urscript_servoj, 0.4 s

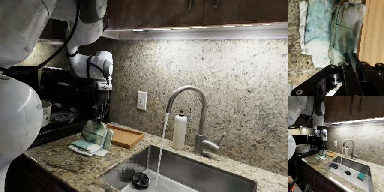R joints 17 33 12 -96 -6 127 112, 595 309 133, -3 1 -100, 99 17 -3, 8. Camera -62 -329 440, 85 50 -18, 52 -85 8
servoj([0.2999, 0.5699, 0.2008, -1.6816, -0.1030, 2.2229, 1.9501])
rq_move(230)

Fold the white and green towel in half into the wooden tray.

servoj([0.3189, 0.5512, 0.1332, -1.6772, -0.2024, 2.4264, 2.0171])
rq_move(255)
